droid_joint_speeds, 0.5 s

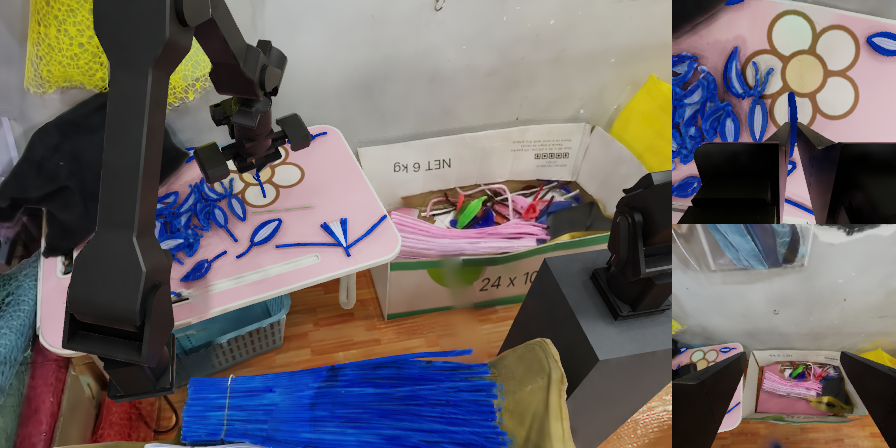R joints 1 70 74 -44 0 0, 353 -270 476, 77 1 -64, 2 -100 0, 86. L joints -21 134 73 -15 -11 -40, 411 146 79, 29 8 -95, 34 -94 2, 4. Camera -276 112 712, 64 -10 -76, -17 -99 -1

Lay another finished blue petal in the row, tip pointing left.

[0.00, 0.00, 0.00, 0.00, 0.00, 0.00, 0.00, -0.27, 0.56, 0.89, -0.03, -0.38, -2.13, 1.00]
